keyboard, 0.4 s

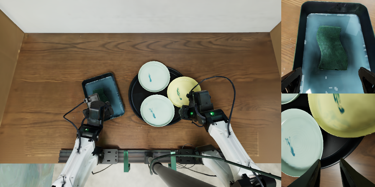R 211 829 177, -25 93 27, 96 27 -5, 30. L -215 838 210, -15 74 66, 95 -7 30, 85. Camera 922, 0 95 31, 100 0 0

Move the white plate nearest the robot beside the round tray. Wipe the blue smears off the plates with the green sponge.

R> a5 f15 s2 k12 e1 j2 x1 L> d2 f14 w2 k7 j1 x1
